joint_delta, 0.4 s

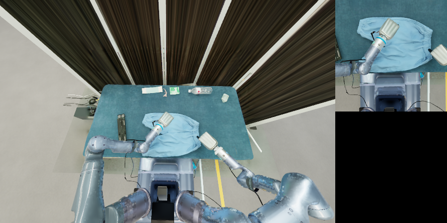R joints 24 -65 -5 -93 -105 64 -27, 301 -260 98, 4 16 -99, 63 76 15, 0, tips -13 99 106, -29 105 132, -33 76 90, -45 76 72, -61 78 61. L joints -68 -96 -21 -93 27 53 70, 429 -10 100, 5 -14 -99, 76 -64 13, 7, tips -6 96 109, 10 110 135, 18 76 89, 32 78 74, 50 79 67. Camera 227 -7 858, 36 1 -93, 3 -100 0

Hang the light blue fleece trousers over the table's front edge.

R536441496529515420424500 L325375487814423308504493t499501497i500496498
